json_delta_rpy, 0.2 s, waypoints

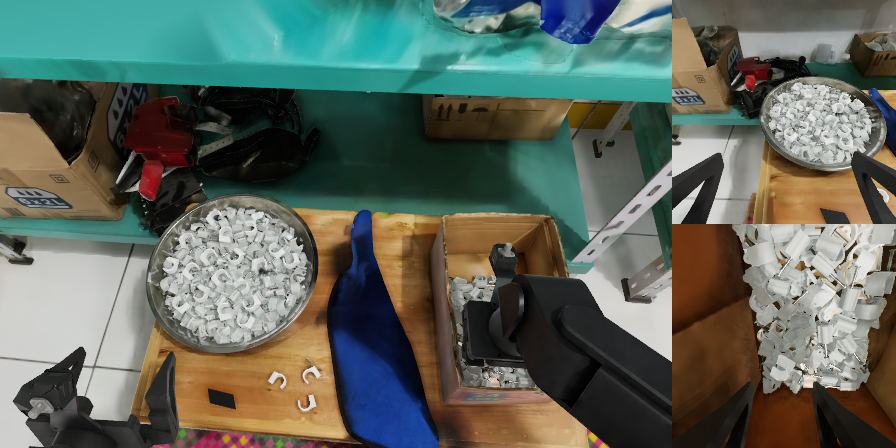R 498 -179 72, -4 13 -99, 3 -99 -13, 46. L 437 238 165, 93 2 -38, 2 -100 -1, 99. Camera 340 -21 711, 46 6 -89, 8 -100 -3

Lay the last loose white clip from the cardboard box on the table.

{"right": {"position": {"x": -1.5, "y": -3.1, "z": -4.8}, "rotation": {"roll": -0.4, "pitch": 0.5, "yaw": -0.2}, "grip": 0.48}, "left": {"position": {"x": 0.0, "y": -0.1, "z": 0.0}}}
